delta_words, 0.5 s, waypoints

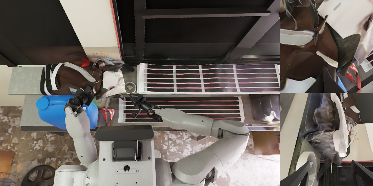R -56 1217 398, -81 10 58, -3 -99 13, 61. L -298 1135 403, 21 74 64, 82 23 -53, 0. Camera 1580, 0 94 33, 100 0 0

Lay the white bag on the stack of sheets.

R left 4 up 14 away 20 tipaway 6 ccw 3 open 1 L right 0
